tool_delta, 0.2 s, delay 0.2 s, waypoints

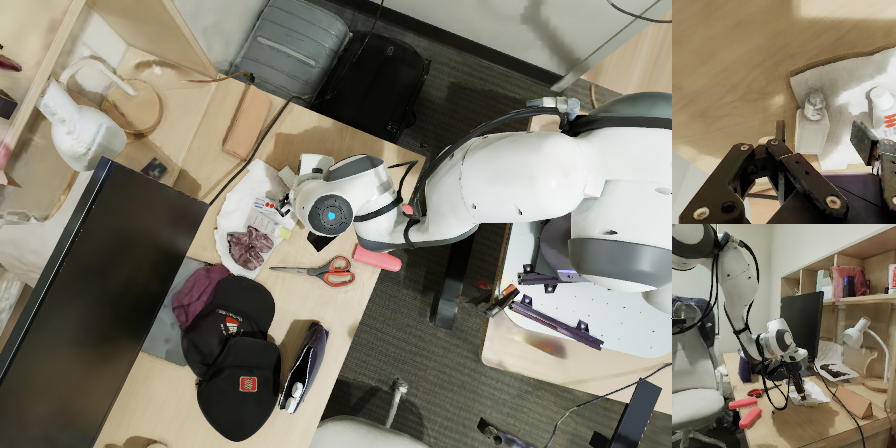R -93 962 170, -24 92 29, -77 0 -64, 62. Camera 1006, 0 100 8, 100 0 0

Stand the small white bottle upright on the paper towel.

R493505500500498500499
